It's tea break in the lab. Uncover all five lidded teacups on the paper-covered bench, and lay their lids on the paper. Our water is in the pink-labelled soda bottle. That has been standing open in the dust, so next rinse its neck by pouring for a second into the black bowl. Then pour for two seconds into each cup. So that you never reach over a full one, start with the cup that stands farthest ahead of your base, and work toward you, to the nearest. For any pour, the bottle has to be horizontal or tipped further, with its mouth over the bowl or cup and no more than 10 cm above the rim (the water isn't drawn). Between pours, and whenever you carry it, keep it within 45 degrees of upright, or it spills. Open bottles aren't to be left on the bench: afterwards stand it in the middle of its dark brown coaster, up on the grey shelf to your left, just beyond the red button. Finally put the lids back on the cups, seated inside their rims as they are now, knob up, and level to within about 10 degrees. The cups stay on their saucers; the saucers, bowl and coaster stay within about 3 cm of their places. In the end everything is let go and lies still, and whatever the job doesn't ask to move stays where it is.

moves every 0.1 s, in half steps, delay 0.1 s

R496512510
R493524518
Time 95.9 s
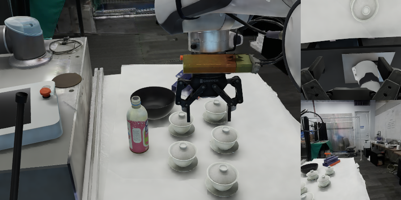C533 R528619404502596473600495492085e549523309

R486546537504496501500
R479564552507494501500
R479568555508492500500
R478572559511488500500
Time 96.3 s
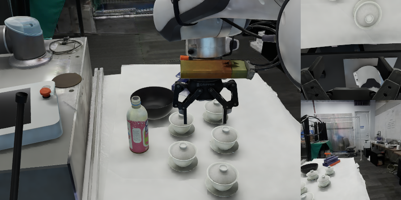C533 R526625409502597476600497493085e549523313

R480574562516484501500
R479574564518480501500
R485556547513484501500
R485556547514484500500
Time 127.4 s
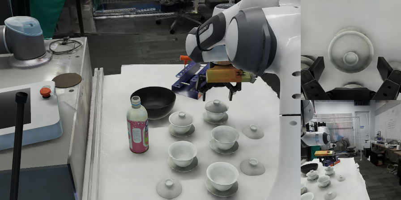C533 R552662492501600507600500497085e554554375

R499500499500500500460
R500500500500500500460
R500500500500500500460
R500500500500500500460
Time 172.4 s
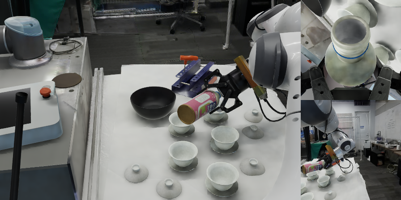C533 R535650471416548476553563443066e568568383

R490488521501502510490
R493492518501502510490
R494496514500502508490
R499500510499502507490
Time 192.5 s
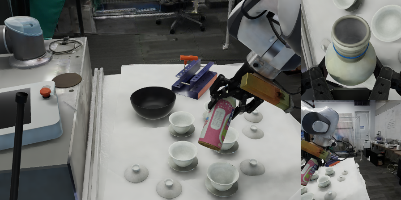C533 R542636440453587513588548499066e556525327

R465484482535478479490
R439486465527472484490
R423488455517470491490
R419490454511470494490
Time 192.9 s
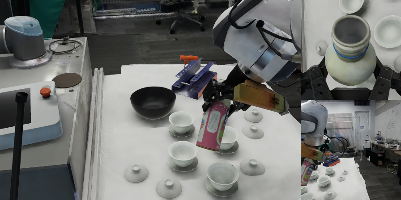C533 R537635437459588523591539514066e555523318

R422490456510470496490
R423494455506470497490
R422498454501470499490
R428500456500472500490
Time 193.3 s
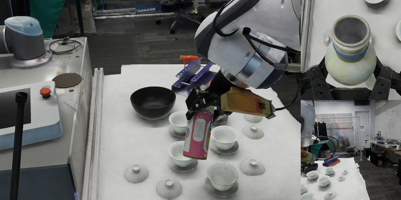C533 R525635429457588519589537527066e554523312

R435504455486476503490
R443508452473478507490
R462512459462484507490
R477514475453490507490
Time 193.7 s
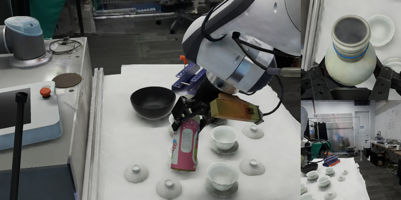C533 R515637420454588507585542533066e554523311

R490518490449494506490
R500524500446496506490
R506528506445496504490
R507532507445496504490
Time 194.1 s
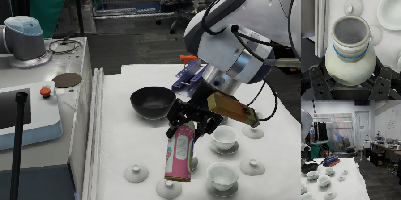C533 R511638412449585486582553523066e553523318

R507532510443496503490
R506530511443494503490
R506528514442494504490
R507528516443494506490
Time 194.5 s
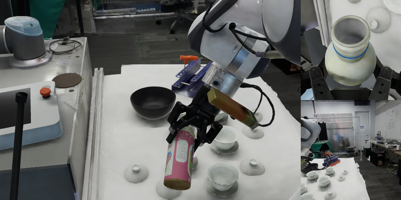C533 R511642409446576464579560508066e552526333

R510522521458496503490
R511522523460496503490
R509518520460496503490
R507512518463496503490
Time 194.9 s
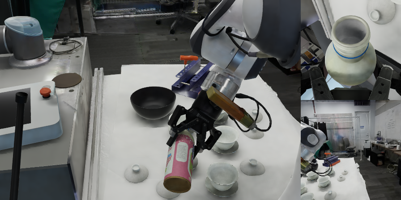C533 R511645409444565449578563495066e551531347

R507516521462496504490
R507518521459496507490
R507516521462496507490
R507514524472496506490
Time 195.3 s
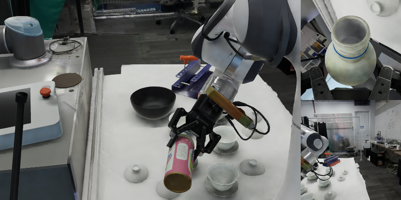C533 R511647408444555438577562485066e551536356

R504508524482496504490
R503500523489498503490
R500494520492498503490
R501492518494498503490
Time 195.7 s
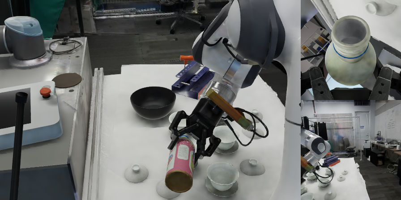C533 R512650409444549434576562481066e551541363

R501492516494498503490
R503498514
R503502511
R501504507
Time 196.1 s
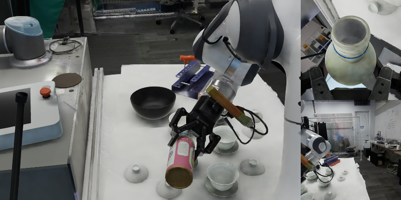C533 R512648410443547433576562480066e551542364

hold
hold
hold
R500496497
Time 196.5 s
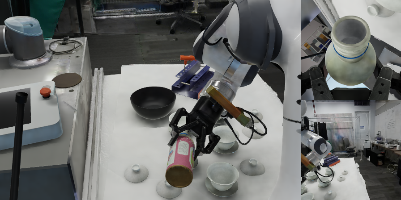C533 R512649411443546432575562479066e552543366

R501498496
R501498496
R501498496
R501498496
R501498496
R501498496
R501496496
R500496497
R500498497
R499500496
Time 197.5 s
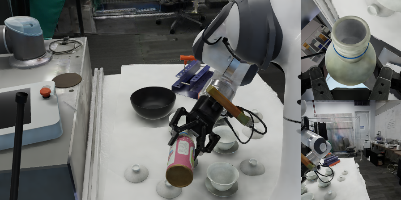C533 R512649412444547432576562480066e552543365

R500500494
R500502494
hold
hold
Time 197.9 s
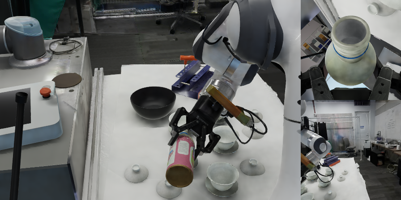C533 R512648411444546432576562480066e552543365

hold
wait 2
R500496503517500497490
R500490503534500494490
R500482503548500494490
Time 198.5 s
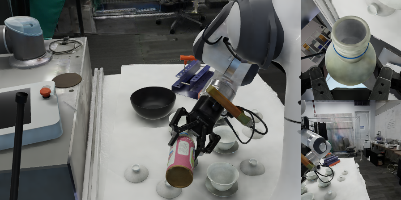C533 R512649411444549433576562481066e552541363

R499472499555498493490
R500468497558498493490
R500470497558498493490
R501474499558498493490
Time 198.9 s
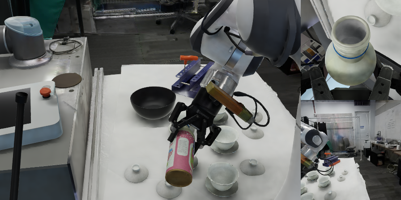C533 R512645414446566448579562496066e551533351

R503478503558498493490
R504478507558496493490
R503478511558496493490
R504476516559496491490
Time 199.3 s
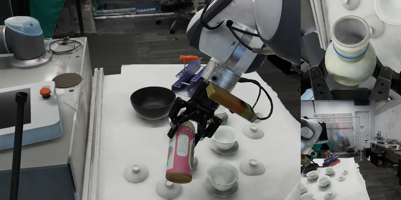C533 R512642416449580469581557513066e552526334

R503476520559498491490
R506474520559498494490
R507472521558498496490
R520472506552498496490
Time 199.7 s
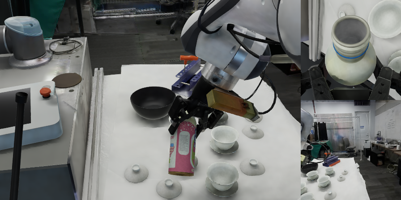C533 R514639419454588493584546529066e552523319

R533474493547500496490
R548476469535502498490
R558478450524502501490
R559480446516504501490
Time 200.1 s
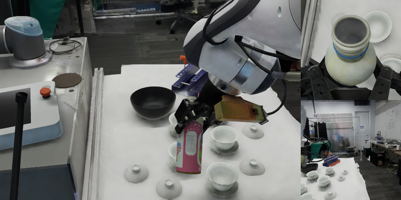C533 R519636418457590511585536537066e554523306

R566484445510504501490
R569488442507504501490
R573494435
R554494452
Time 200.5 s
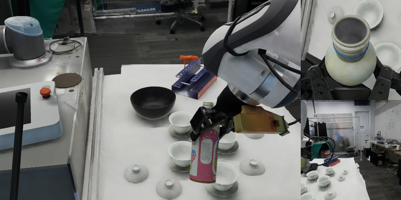C533 R528635409457589516587535535066e555525292

R551498446492498503490
R546504439479498504490
R539502455482498504490
R530508465472502506490
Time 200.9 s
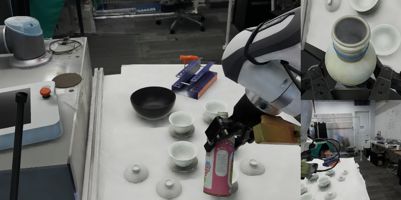C533 R535636399456589511586538534066e555527285

R517512469462502507490
R508518475452500509490
R508520486446500509490
R508524497443500509490
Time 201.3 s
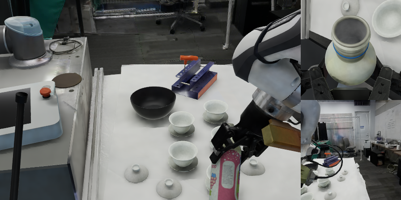C533 R536639391453588496585546526066e555526288

R510526501441500509490
R510528507439498510490
R511530508439498510490
R513530513439498510490
